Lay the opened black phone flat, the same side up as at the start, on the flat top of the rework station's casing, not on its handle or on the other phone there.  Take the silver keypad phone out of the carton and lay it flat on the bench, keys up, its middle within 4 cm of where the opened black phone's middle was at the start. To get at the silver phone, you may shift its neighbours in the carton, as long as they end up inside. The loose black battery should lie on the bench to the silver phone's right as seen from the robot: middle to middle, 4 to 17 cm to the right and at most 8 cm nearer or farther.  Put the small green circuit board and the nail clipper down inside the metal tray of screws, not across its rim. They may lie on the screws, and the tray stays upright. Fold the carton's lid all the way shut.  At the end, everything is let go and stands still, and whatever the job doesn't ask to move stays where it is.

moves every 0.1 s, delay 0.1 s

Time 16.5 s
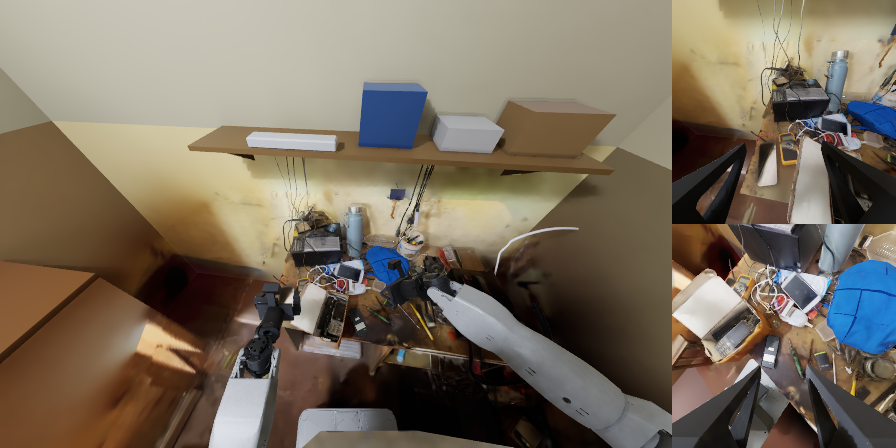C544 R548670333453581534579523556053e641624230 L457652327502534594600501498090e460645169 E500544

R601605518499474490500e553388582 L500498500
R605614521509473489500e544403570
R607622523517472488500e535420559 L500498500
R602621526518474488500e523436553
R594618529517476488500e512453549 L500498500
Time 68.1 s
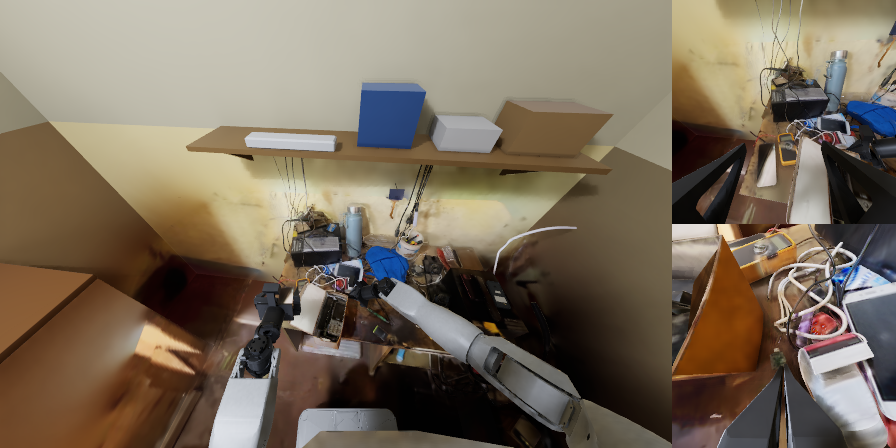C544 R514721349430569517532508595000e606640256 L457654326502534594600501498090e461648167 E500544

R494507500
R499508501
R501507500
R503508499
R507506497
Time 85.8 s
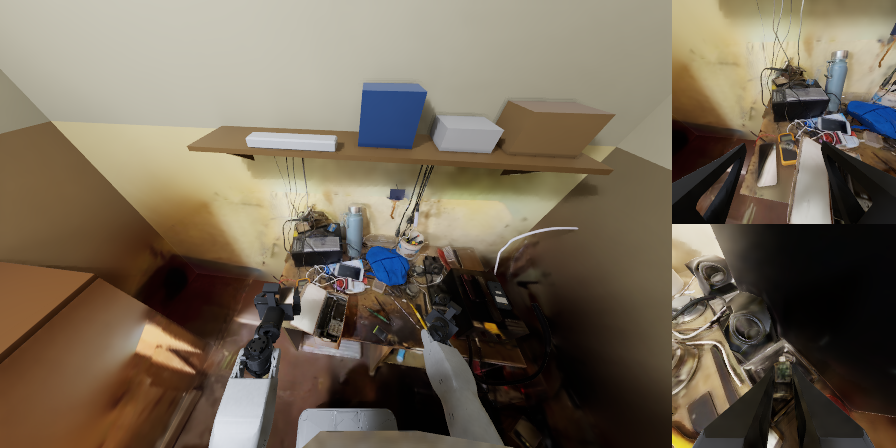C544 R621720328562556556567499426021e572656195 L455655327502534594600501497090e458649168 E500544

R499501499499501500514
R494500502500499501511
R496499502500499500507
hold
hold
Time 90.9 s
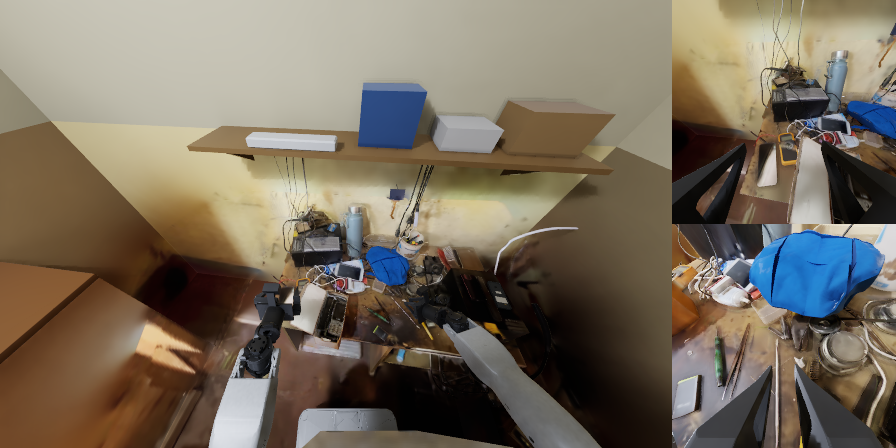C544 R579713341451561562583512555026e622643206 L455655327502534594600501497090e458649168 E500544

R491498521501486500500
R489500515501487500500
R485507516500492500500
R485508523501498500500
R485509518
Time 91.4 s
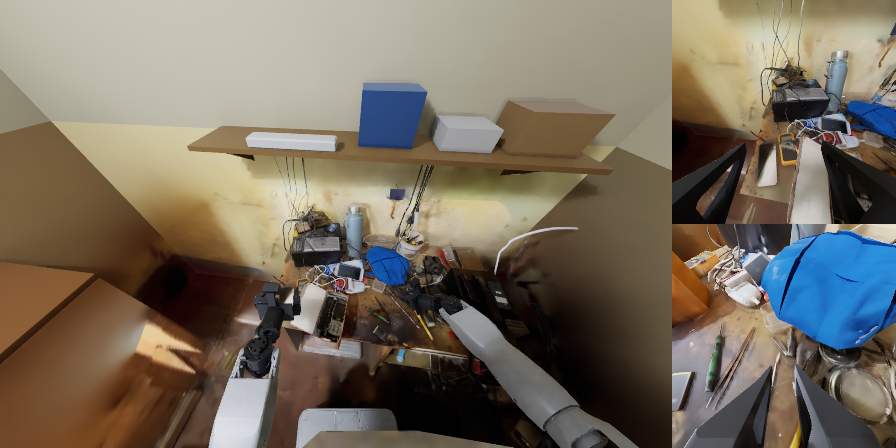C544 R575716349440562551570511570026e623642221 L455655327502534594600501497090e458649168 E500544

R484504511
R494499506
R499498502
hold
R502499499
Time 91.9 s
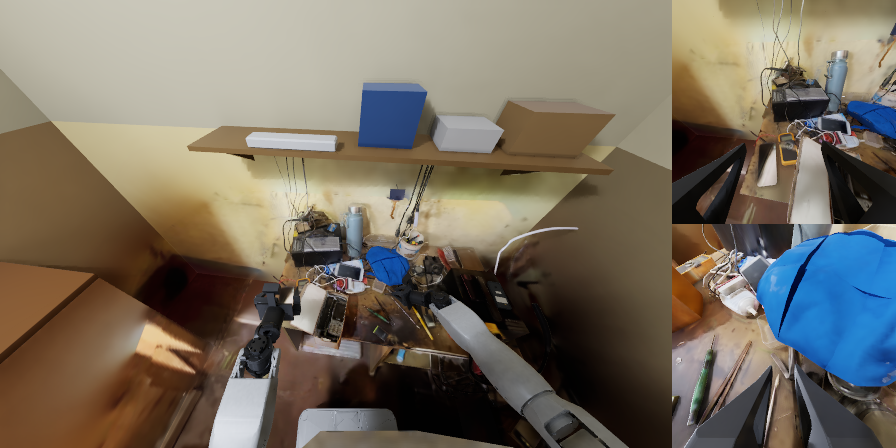C544 R569718354438560551570512571026e617644226 L455655327502534594600501497090e458649168 E500544

R502498500
R501498500
R501498499
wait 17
R497500502501497499493
R495502503501495497493
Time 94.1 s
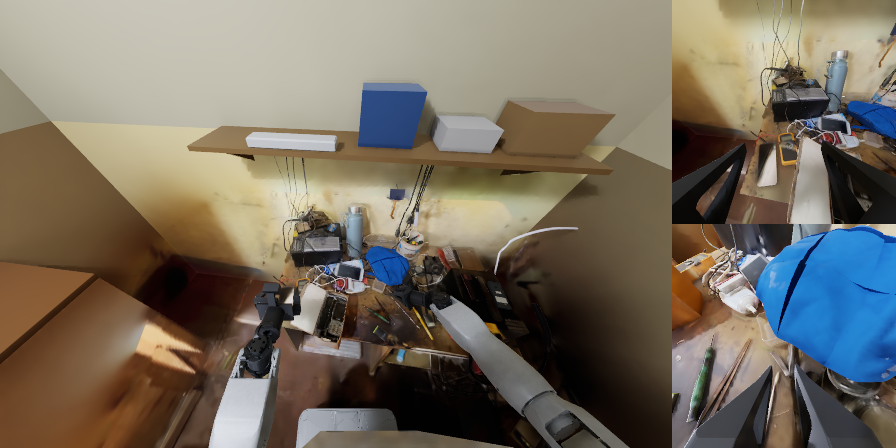C544 R569718353438560550569511571025e618644227 L455655327502534594600501497090e458649168 E500544

R488505504503490493483
R484504510505487491487
R488503511505491494489
R494504511503496497500
R498507506
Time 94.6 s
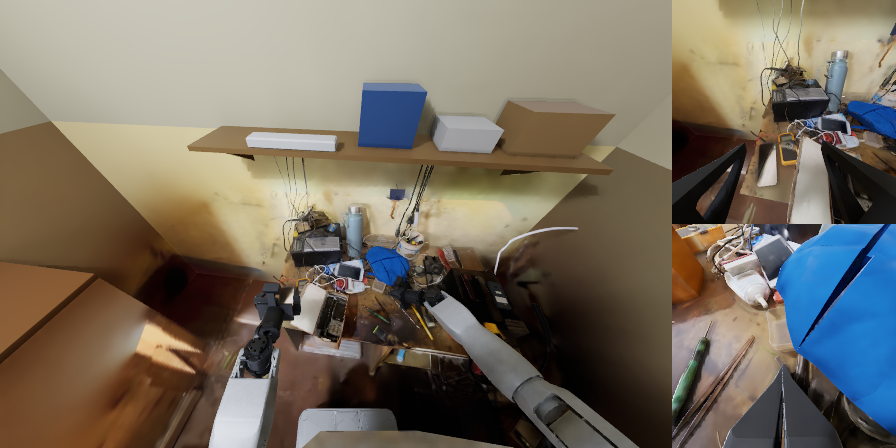C544 R564722355438565544558500582000e617643233 L455655327502534594600501497090e458649168 E500544

R497511500
R494507497
R493506495
R494505491
R493505488
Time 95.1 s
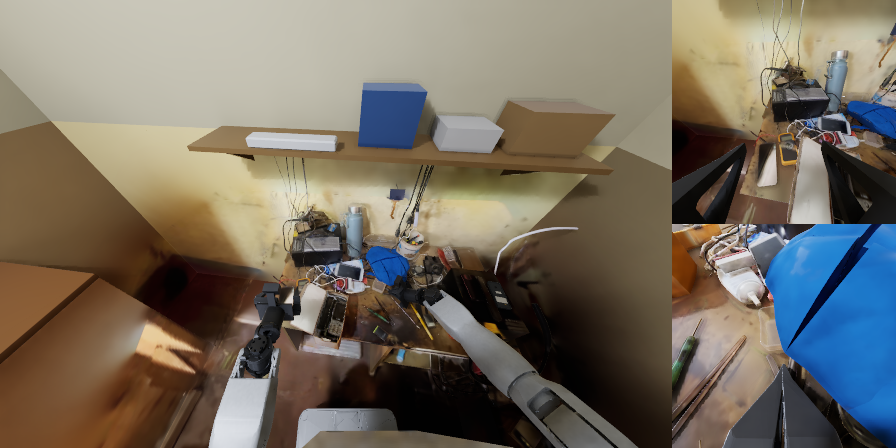C544 R565724357438564545558499582000e615643235 L455655327502534594600501497090e458649168 E500544

R494501489
R497497492
R503489494498503501514
R508482496498505503508
R518482493497509505517
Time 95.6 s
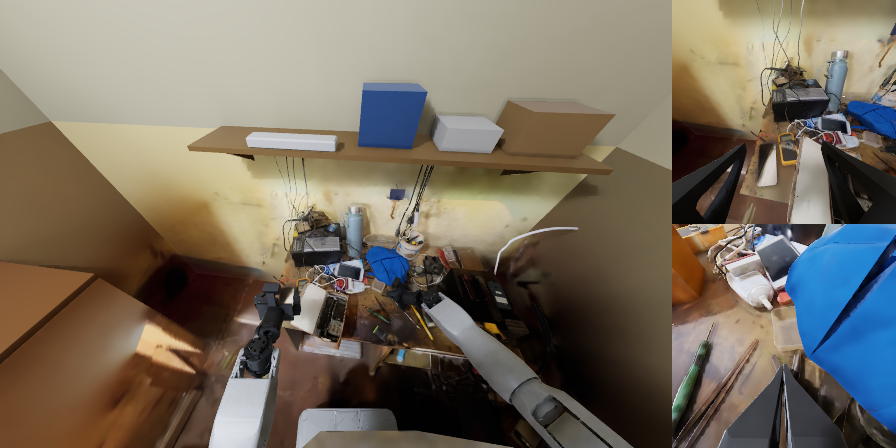C544 R562722353437564545559501581005e616644231 L455655327502534594600501497090e458649168 E500544

R525485492496512507511
R519494491496510506514
R509502493496507504508
R500503498498503502500
R496502501
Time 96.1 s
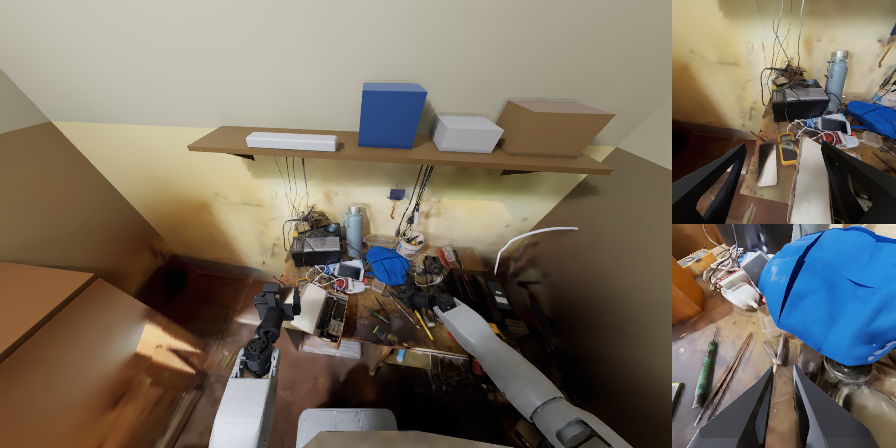C544 R572718350440561551570511570024e620643224 L455655327502534594600501497090e458649168 E500544

R495500502
R497498502
R498497502
R498497502
R498497502
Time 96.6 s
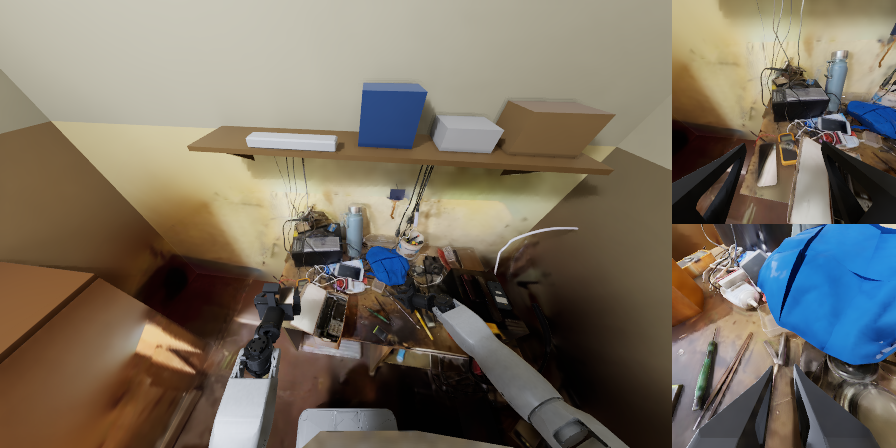C544 R571719351439561551570512570024e619643224 L455655327502534594600501497090e458649168 E500544

R499498501
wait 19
R498499501
R497499502500501500500
R492500505500502500500
R488501508500503500500
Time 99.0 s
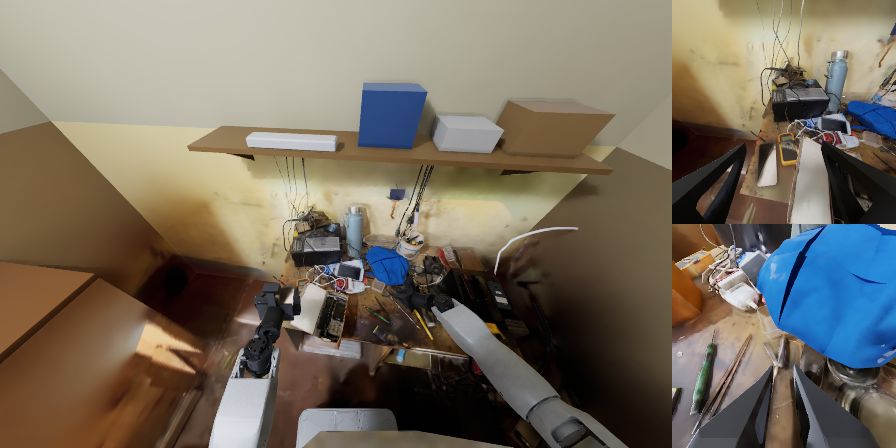C544 R570719351440561552571511570024e618644224 L455655327502534594600501497090e458649168 E500544

R486502510
R485502509500502500500
R489503508500503500500
R492505506
R496507503
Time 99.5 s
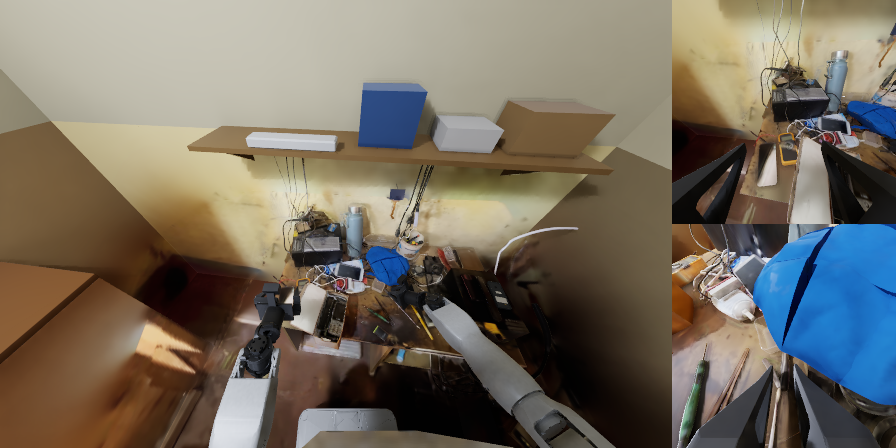C544 R564721355442560554574511567024e613646227 L455655327502534594600501497090e458649168 E500544

R499507502
R500505503
R499504502
R498502501
R499502500
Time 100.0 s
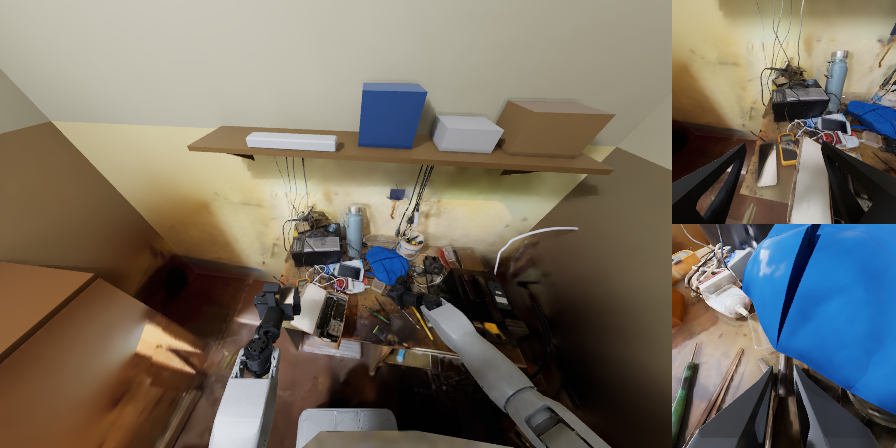C544 R564724356442560555574511566024e611647228 L455655327502534594600501497090e458649168 E500544

R500501499499500500475
R500501499499500500475
R500500499499500500488
R500500499499500500488
R500500499499500500488
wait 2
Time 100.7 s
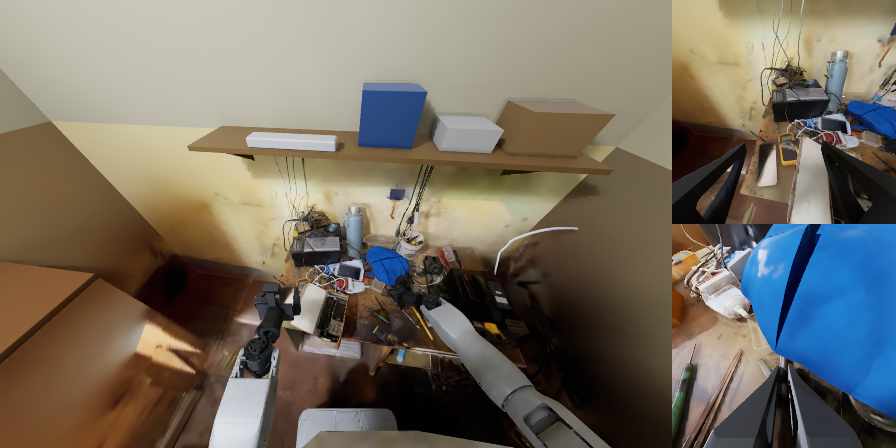C544 R564724357442560554574512566012e610647229 L455655327502534594600501497090e458649168 E500544

hold
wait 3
R502496498
R503492496
R513482487501503499490
R521474477501505499490
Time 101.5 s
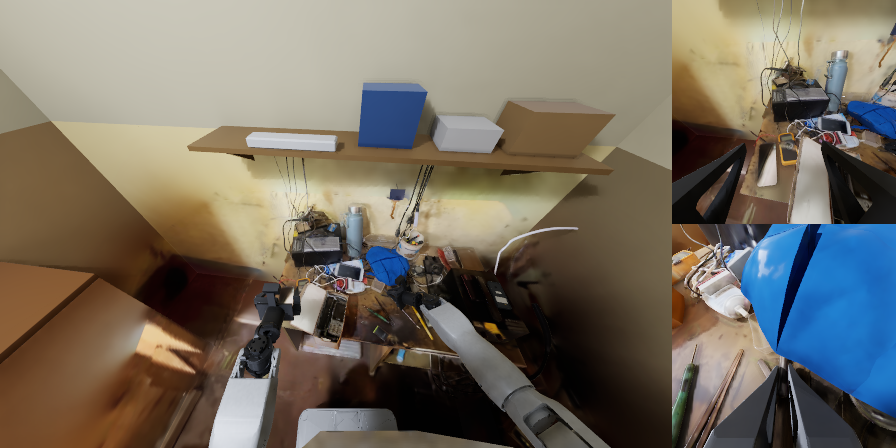C544 R563723356442561554574512566012e611647227 L455655327502534594600501497090e458649168 E500544

R530479474501513498490
R530488476501519498490
R514496481501513499490
R505499477500514500490
R502495485500512500490
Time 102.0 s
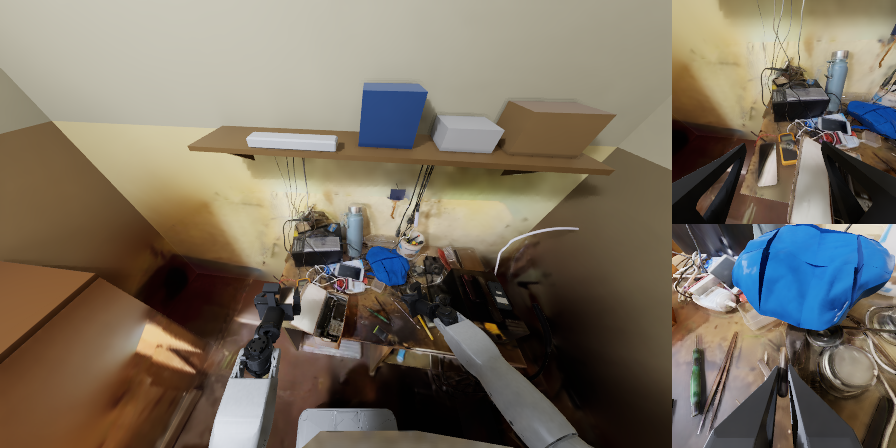C544 R577718346459563566588508547012e616646209 L455655327502534594600501497090e458649168 E500544

R514488486502518500490
R521488481502524499490
R529489475503530498490
R520497468501528499490
R515499469501528500490
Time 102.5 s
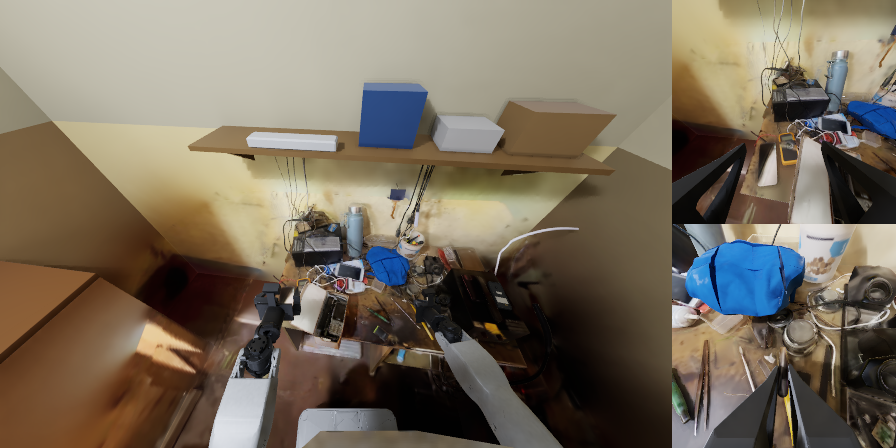C544 R590714336497561579600502503012e603649191 L455655327502534594600501497090e458649168 E500544

R523495475502529500490
R528493480503529499490
R529493483503529499490e446505490
R529496482503529499490e445505497
R527497483503528499490e451504502
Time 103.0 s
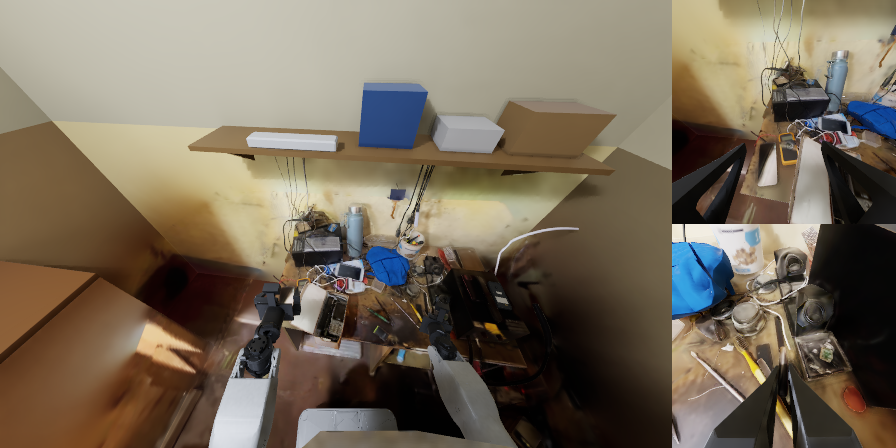C544 R604714325534559573591499459012e583652181 L455655327502534594600501497090e458649168 E500544

R523497486502525499490
R514496493502516499490
R510494498502510499490
R506494500502505500490
R506494501
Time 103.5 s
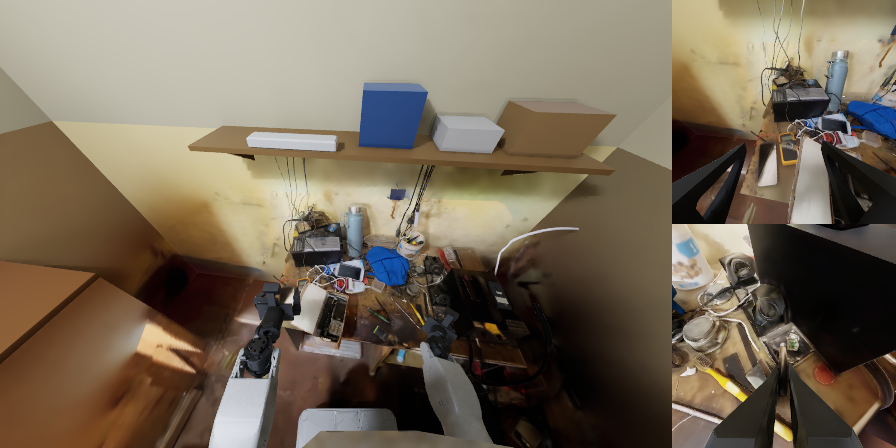C544 R611714319556558560574499433012e567654183 L455655327502534594600501497090e458649168 E500544

R504494502
R503495502
R503495502
R502495501
R502496501
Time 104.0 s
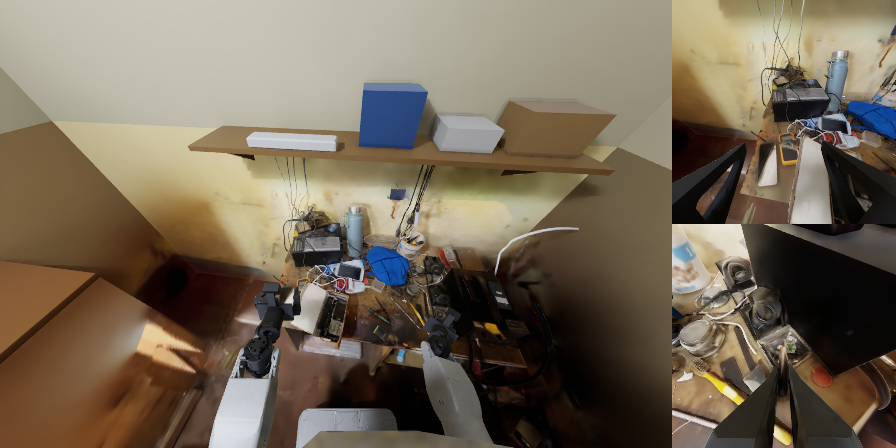C544 R612713320556557560573499432012e566654184 L455655327502534594600501497090e458649168 E500544

R501498500
hold
R500498500
R500498500
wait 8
R502500503 L504500500497501500500
R505502506 L508502500495503499500
R511505513499500501490 L517505499490506499485
R516507518498500502490 L524504499487508499485
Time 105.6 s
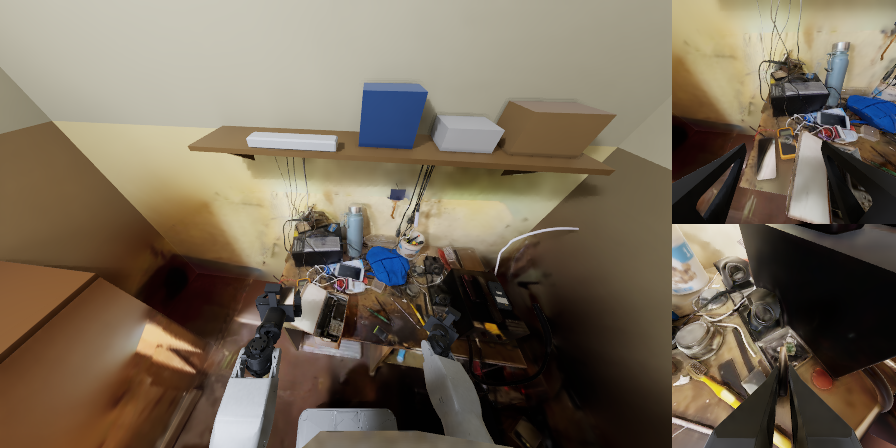C544 R613714321556557560573500432012e567655185 L457658326504541591600500495086e457649169 E500544

R516508518 L528502500486509498481
R513509516e514501518 L527502501486509498489
R506510508e511500510 L527504501485509498483
R503507504 L526506499484509498489
R501504501 L515500502492506498494e414493531
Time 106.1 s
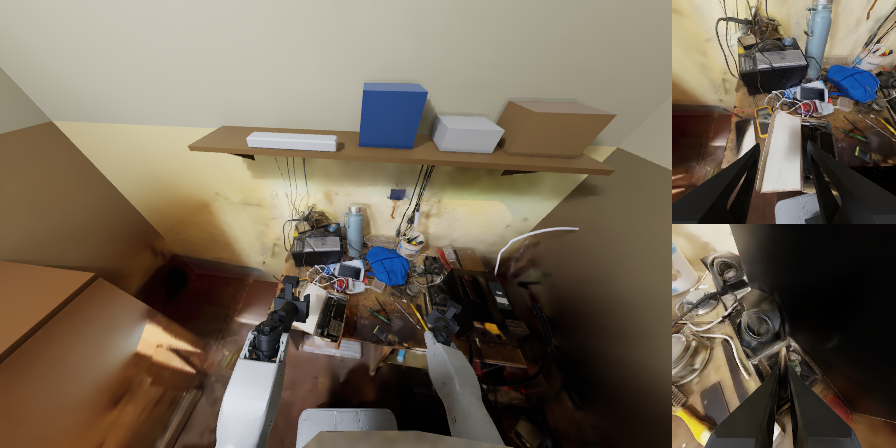C544 R619719328556558559573500431012e571656193 L471662325519562576598493481053e451652178 E500544

R500502501 L517505499488508500489e379482548
R500501501 L522511496482511501489e368473568
R500500501500499500514 L533518494477513501481e371468587
R499499501499499500511 L540525491472515501488e378463602
R500498500499500500509 L540536488471514505484e394463604
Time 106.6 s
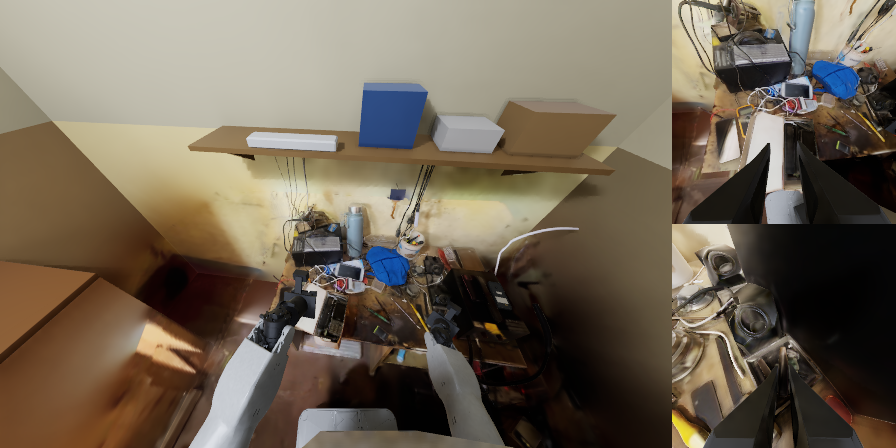C544 R619721327556559559573499432021e572656193 L482662326530568567595485474025e427650192 E500544

R500498501 L538545485471512509491e417467599
R499493501 L532553483476508513490e441474584
R499487500 L526557484481503516495e463481568
R494473493500500500514 L523559485487500516495e482488552
R489461488500500500514 L521554488492498516500e499496537
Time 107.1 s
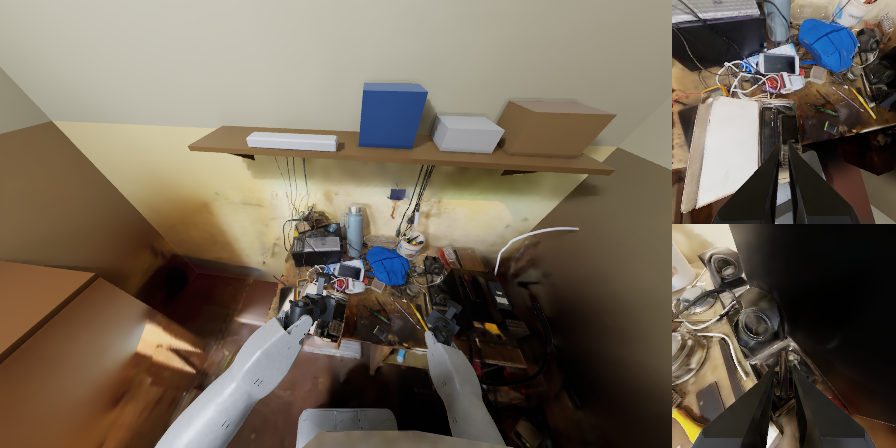C544 R619717328556559559573499432024e572656192 L494675321528582550594486469009e412646211 E500544

R484463480500500500526 L517541493497498512500e510502523
R481471476500500501520 L515523500500498506500
R482482481499500501517 L508509505502498503494
R488490486499500501508 L507506500501498503494
R496495493 L504503499
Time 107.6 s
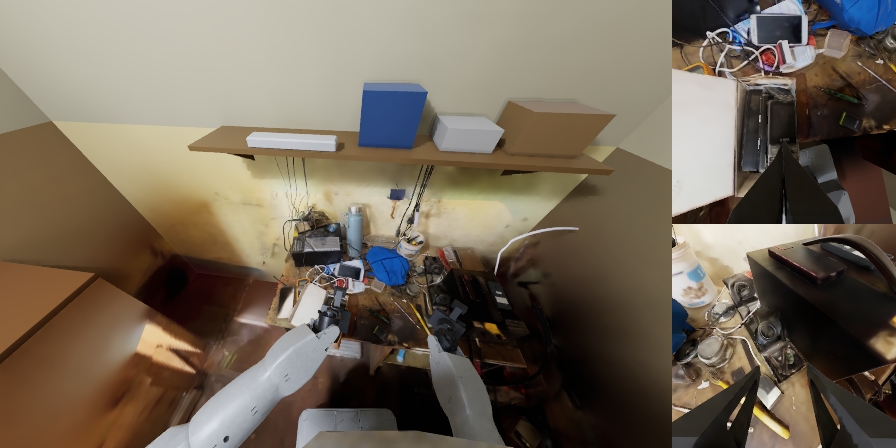C544 R612703320555559559573499432059e569654182 L502691318514588546596500473000e415647220 E500544

R500497497 Le497496506
R500498499 Le495495506
L499498502
L498498503
L498498502
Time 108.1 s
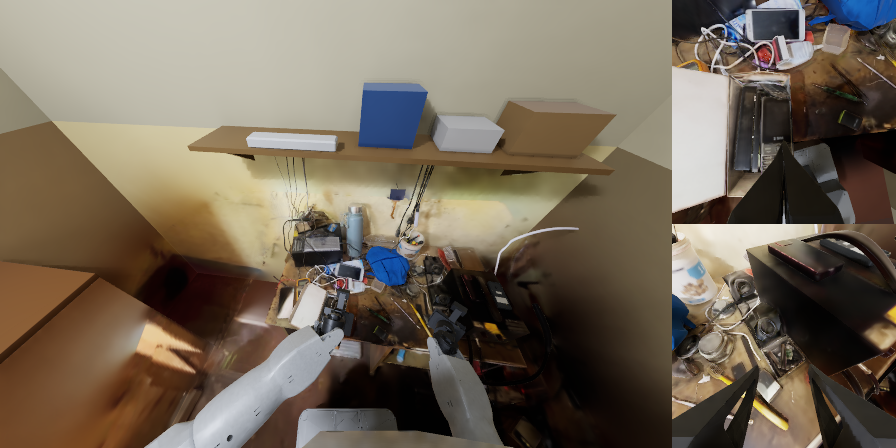C544 R612702320555559559573500432059e568654181 L503692317513588546596500473000e415647221 E500544

L499498501
L500497501
R500498500 L500498501
R500498499
R500498500
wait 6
L500498500
L500498500
hold
L500498500
hold
hold
hold
hold
L500501501
L500504502
L499503502
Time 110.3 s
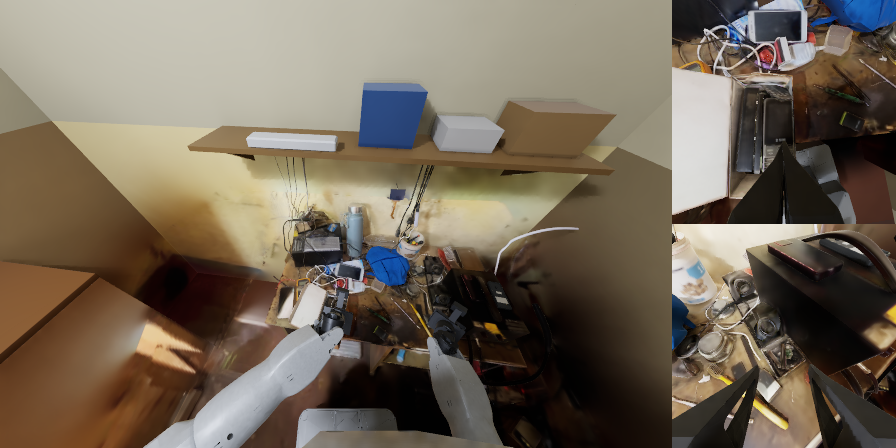C544 R612702319555559559573499432059e568654181 L503693318513588547596500473000e415647221 E500544

L499503502
L500504502e494495508
L500506503e494494510
L499505504
L499505503
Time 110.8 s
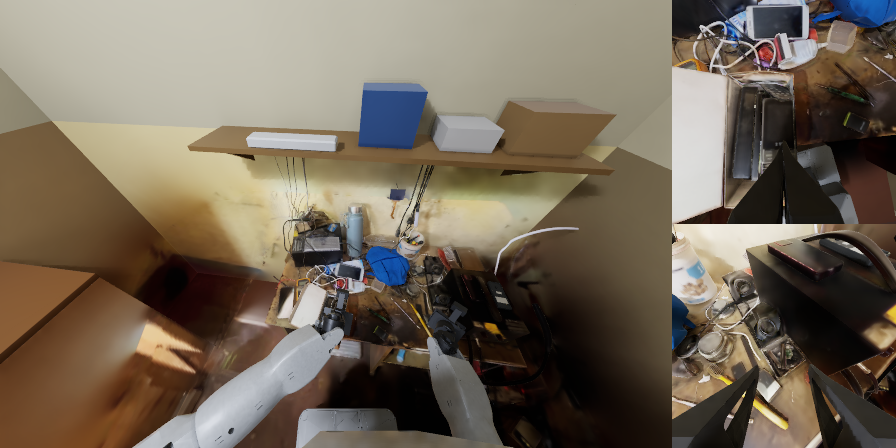C544 R612702319555559559573499432059e568654181 L503696318512588547596501473000e414646224 E500544

L500505502
L500505501
L500506501
L501505500
L501505499
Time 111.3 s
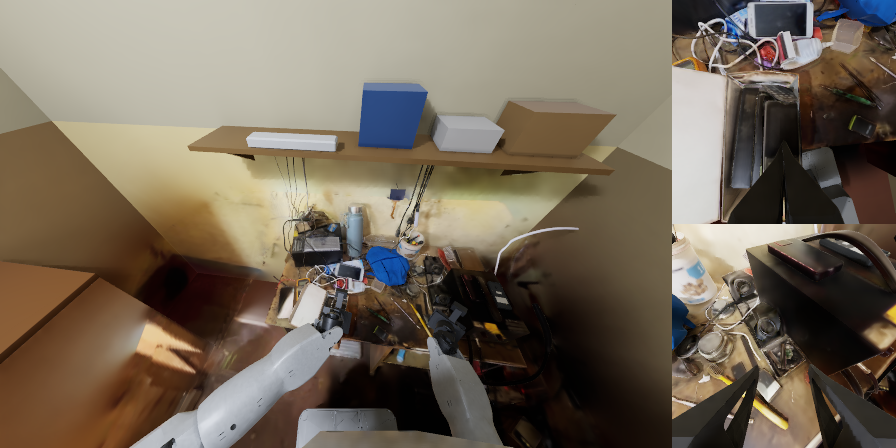C544 R612702319555559559573499432059e568654181 L502699320512588547596501474000e413646225 E500544

L502504499e497496504
L502504497e497496503
L501503497
L501504496
L501505495
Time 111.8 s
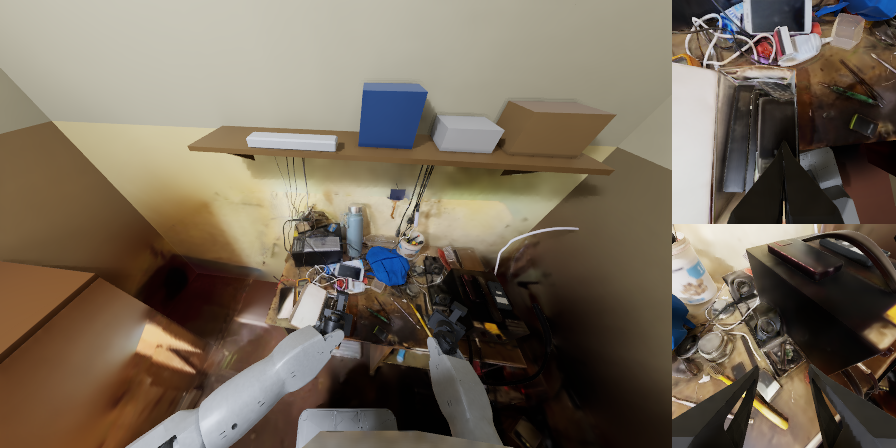C544 R612702319555559559573499432059e568654181 L503701319513587547596501473000e413646225 E500544

L501506495
R501498500 L502507494
L500500500
L500500500500500500500
hold
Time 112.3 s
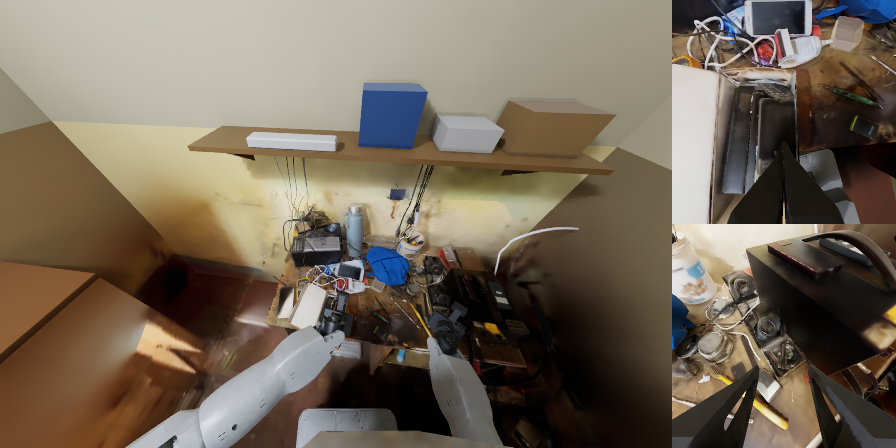C544 R612702319555559559573499432059e568654181 L503701319512587549597501474000e413646225 E500544

L500502498
L500502498
L500503497
L498504496
L496505496
L492504496
L489503497
L486503497
L484503497
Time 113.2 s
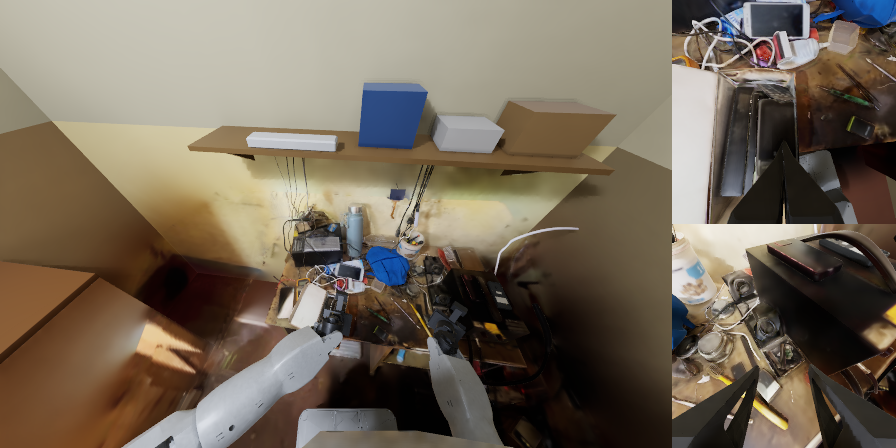C544 R612702319555559559573499432059e568654181 L503701319515586549596498473000e411645225 E500544

L482504496
L482505496499499503500
L481505497499499503500e493496492
L480505497499499503500
L480502496499499504500
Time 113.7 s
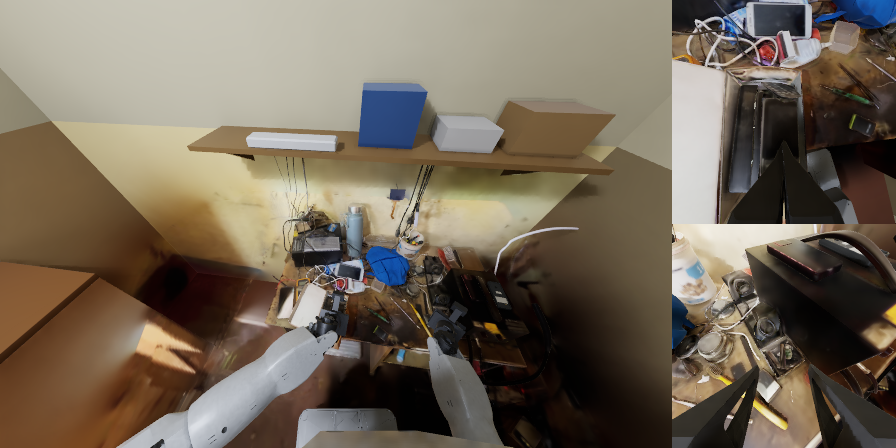C544 R612702319555559559573499432059e568654181 L500700319517586549596496473000e408644224 E500544

L481498497499499505500
L489492498499499505514
L498486498500499505511
L506486498500499505532
L510487498500499505523
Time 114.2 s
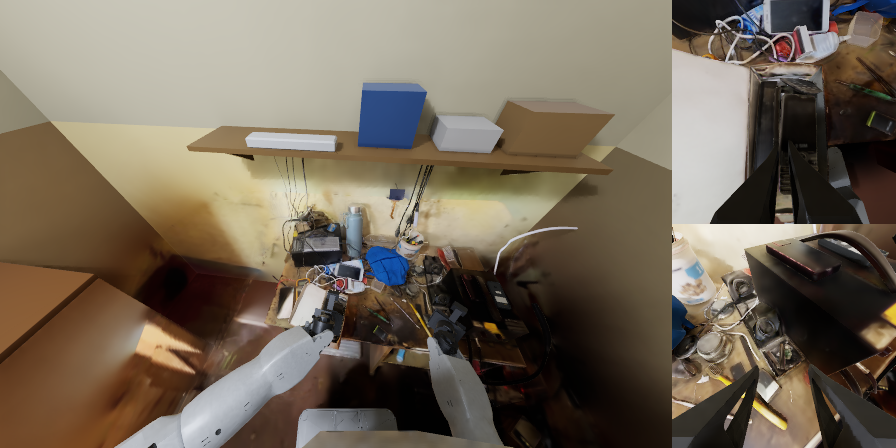C544 R614702320555559559574499432059e571653181 L496698319508587549597505475016e411643222 E500544

L511489498500500504528
L508491498501500503517e534517474
L507496494500499502514
L509499490499500501506
L507498494
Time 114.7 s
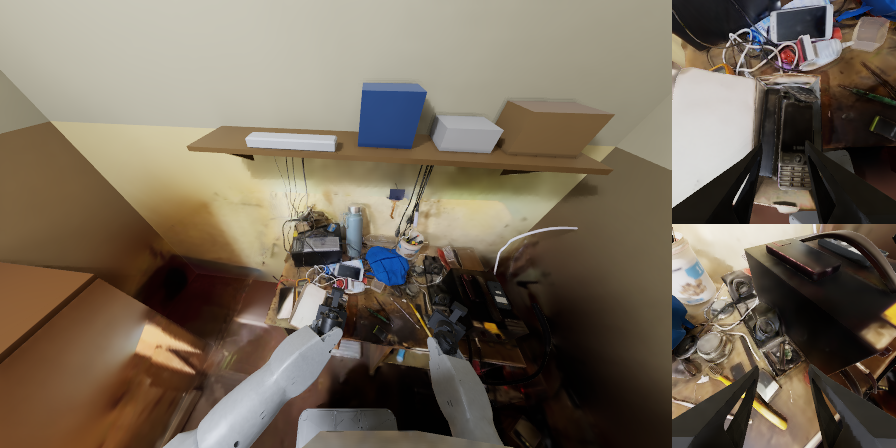C544 R614702320555559559574499432059e571653181 L498694319501587550596513477052e422649216 E500544

L501496499
L500496500
L500496500
L500496501
L500497500
L500497500
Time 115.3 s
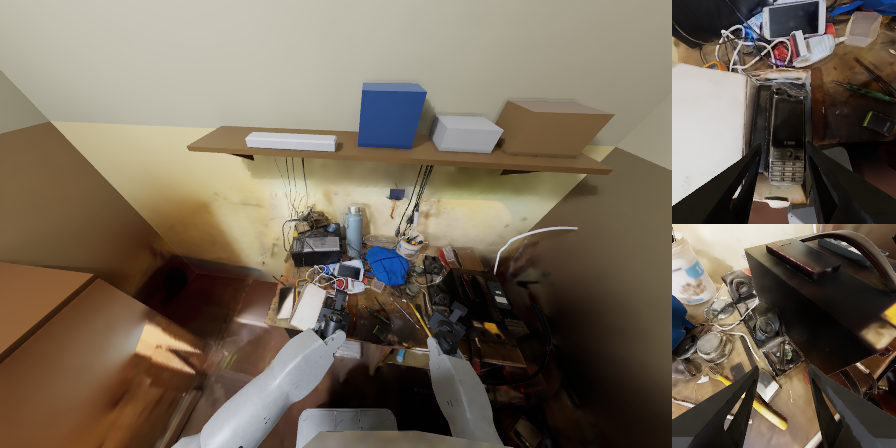C544 R614702320555559559574499432059e571653181 L500694318501587550596513476053e423649214 E500544

L500498500
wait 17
L501501501
L501504501500501500500
L501503501
L500504501500502500500
L501505501
L501505502500502500500
L500504503
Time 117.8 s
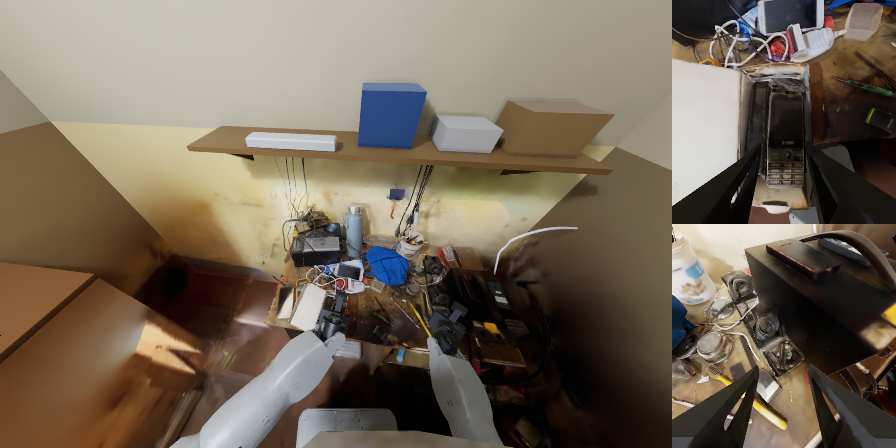C544 R614702320555559559574499432059e571653181 L500698317502587549596512474053e422649215 E500544

L500505502
L500505502
L500505501
L501504502
L501504501
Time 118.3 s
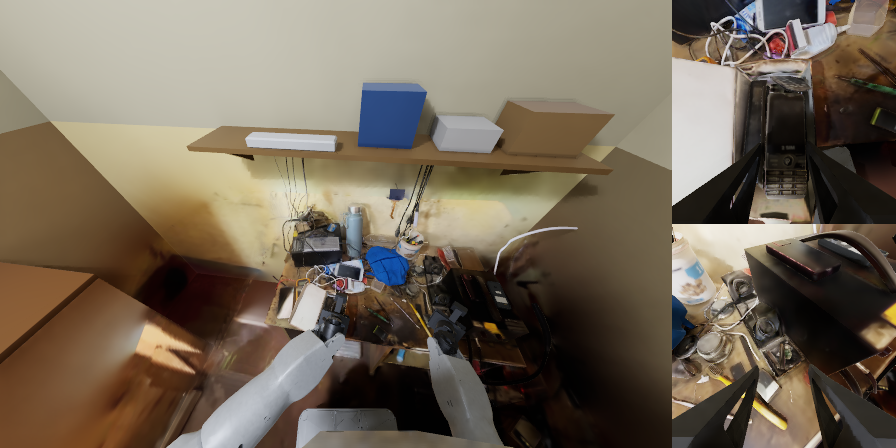C544 R614702320555559559574499432059e571653181 L500701318502587549596513474053e422649215 E500544

L501505500
L502506499
L500500500
L500500500500500500500
hold
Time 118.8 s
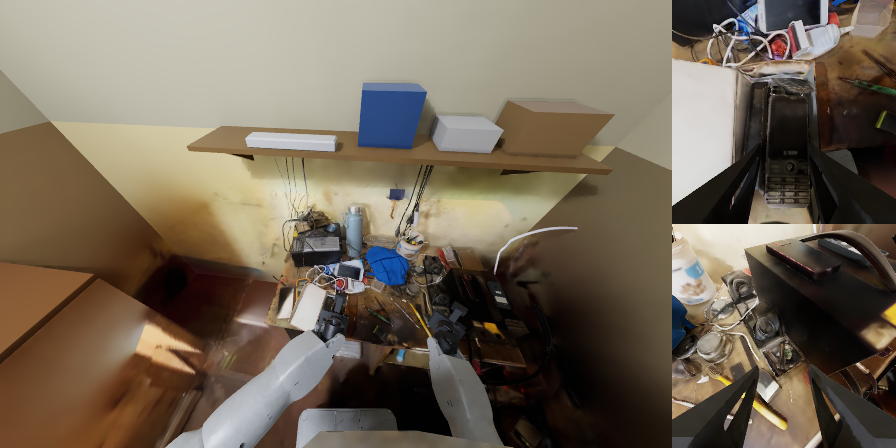C544 R614702320555559559574499432059e571653181 L499701319502586551596513474053e422649216 E500544

hold
L502500499
L503498498
L502498499500500500460
L502499499500500500460
L502500498499501499460
L502500498499501499460
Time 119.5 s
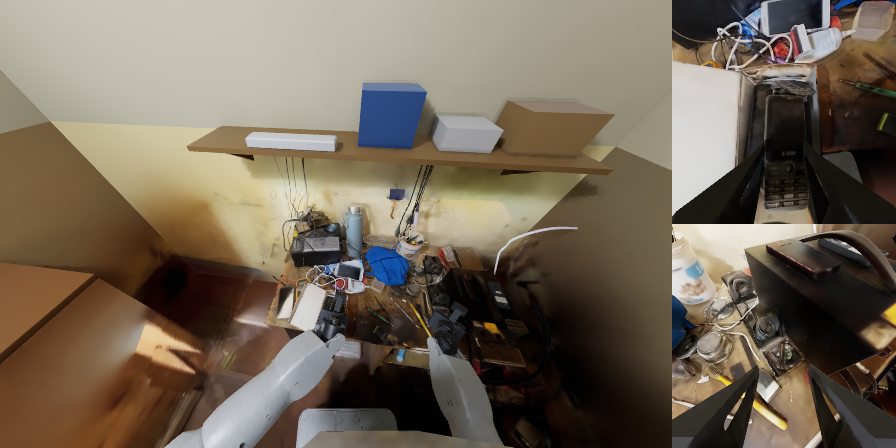C544 R614702320555559559574499432059e571653181 L499701320501585552596515475043e421649216 E500544

L502500498499501499460
L503500498
L503500498
L502500498
hold
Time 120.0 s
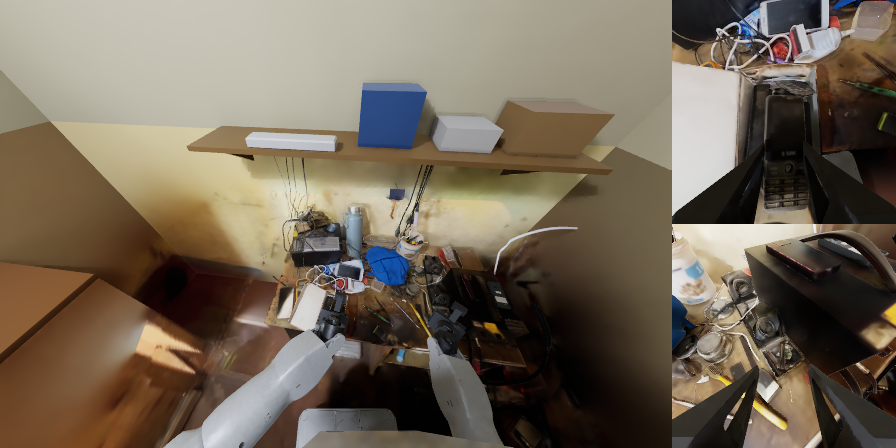C544 R614702320555559559574499432059e571653181 L499701320501585552596514474043e421649216 E500544

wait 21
L501494499
L501489498
L504477498
L504466499
L523470506501498498490
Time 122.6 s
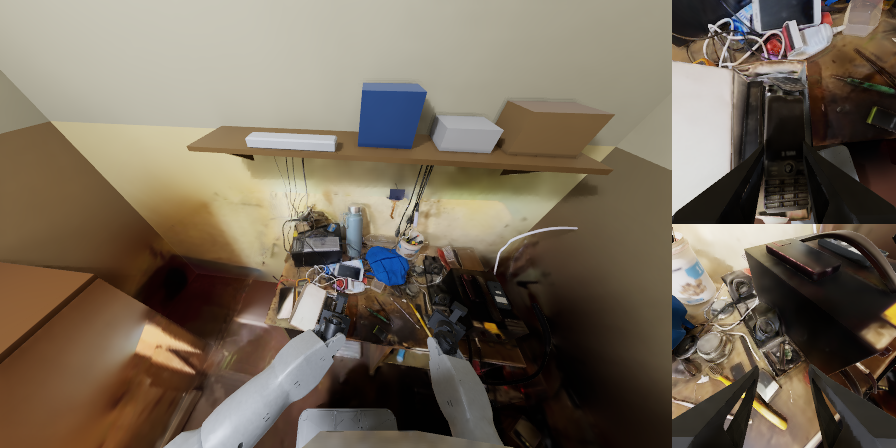C544 R614702320555559559574499432059e571653181 L502697317503587548595512472043e425650216 E500544

L539480512500497495490
L553489513499497493490
L555492513499497493490
L541509513500498495490
L526525514502498497490
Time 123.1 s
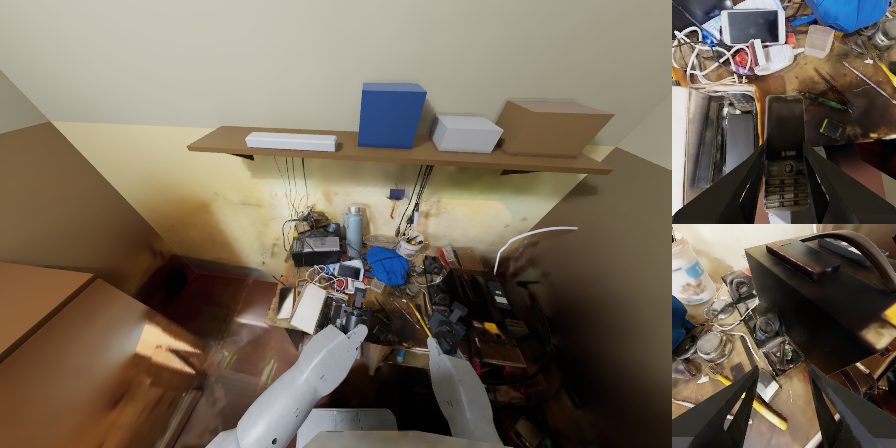C544 R614702320555559559574499432059e571653181 L526695319514589544596498474043e441655217 E500544

L504540511502498501490
L492546509502498504490
L489544509502498503490
L490541509503498503490
L491524509503498503490e505499501
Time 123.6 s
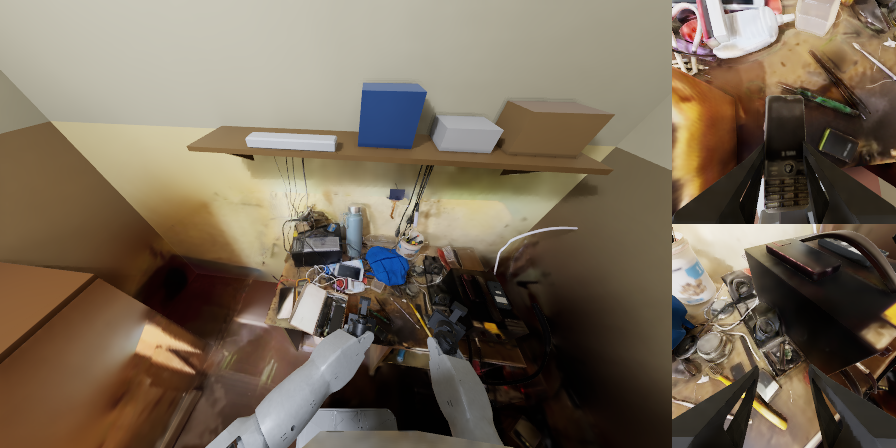C544 R614702320555559559574499432059e571653181 L528720320514589544597498475043e444655221 E500544

L493509508502499502490e505499499
L497499507
L496498506
L495496506502499502514
L494496505502499502514
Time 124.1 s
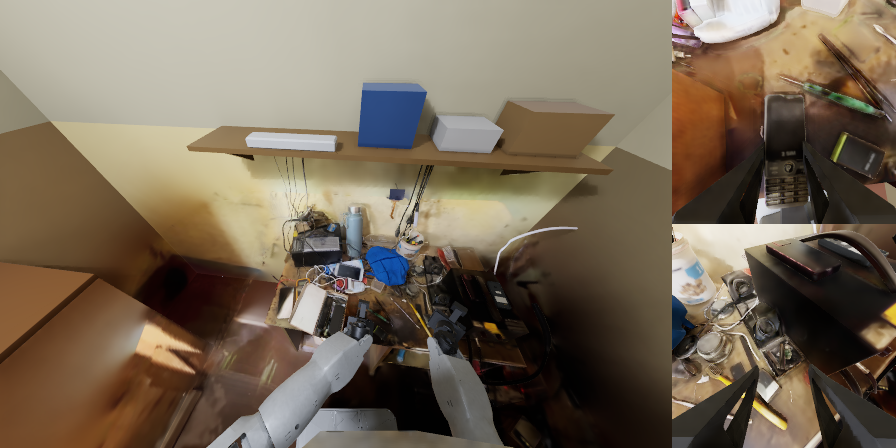C544 R614702320555559559574499432059e571653181 L528724320514588545597498475043e445655221 E500544

L494496505502499502513
L494495506502499502500
L494495506502499502500
L496496504
L497496503
